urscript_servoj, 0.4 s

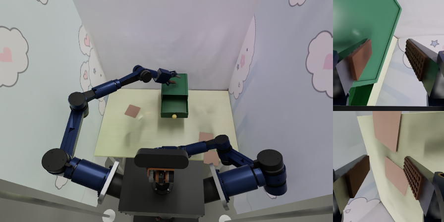R joints 151 -116 58 50 -126 98, 270 -208 64, 25 -80 -55, 12 59 -80, 46. L joints -6 74 -52 -118 33 -72, 679 -48 286, 38 -66 -64, 32 -56 77, 45. Camera -187 -29 1282, 52 3 -85, 4 -100 -1
servoj([2.6376, -2.0244, 1.0129, 0.8793, -2.1973, 1.7075]) # right
rq_move(100) # right
servoj([-0.1025, 1.2992, -0.9039, -2.0655, 0.5674, -1.2597]) # left
rq_move(103) # left

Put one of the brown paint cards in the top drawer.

servoj([2.6182, -2.1116, 0.8549, 1.0881, -2.2180, 1.6671]) # right
rq_move(102) # right
